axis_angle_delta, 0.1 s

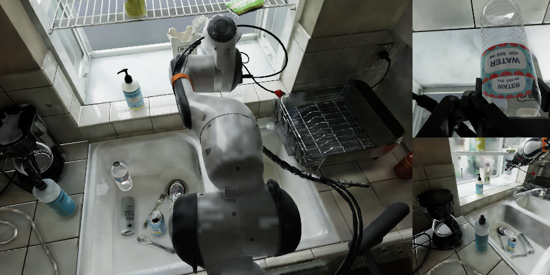R 829 -83 282, 63 -2 -78, 4 100 0, 62. Camera 61 36 885, 59 -7 -80, -13 -99 -1

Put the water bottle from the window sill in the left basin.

position: -5.9 4.3 -1.5; rotation: -0.20 0.14 0.97 4.5; gripper: 4.5
